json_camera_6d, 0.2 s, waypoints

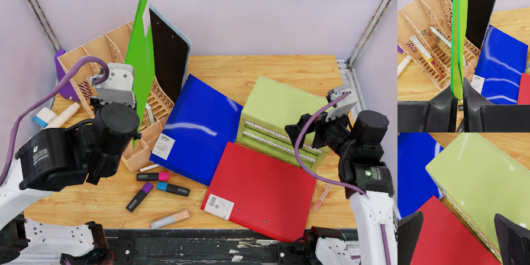R 273 -26 831, -40 -58 71, 92 -27 29, 91. L -148 -55 666, 6 -69 72, 99 11 2, 5. Camera 972, -1 -51 -86
{"right": {"position": [0.273, -0.026, 0.831], "rotation": [-0.022, -0.765, -0.643, 0.916, -0.273, 0.294], "gripper": 0.091}, "left": {"position": [-0.148, -0.055, 0.666], "rotation": [0.098, -0.713, -0.694, 0.993, 0.115, 0.023], "gripper": 0.005}}

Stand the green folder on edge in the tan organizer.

{"right": {"position": [0.273, -0.026, 0.831], "rotation": [-0.022, -0.765, -0.644, 0.916, -0.274, 0.294], "gripper": 0.091}, "left": {"position": [-0.146, -0.060, 0.673], "rotation": [0.065, -0.746, -0.663, 0.997, 0.073, 0.015], "gripper": 0.000}}
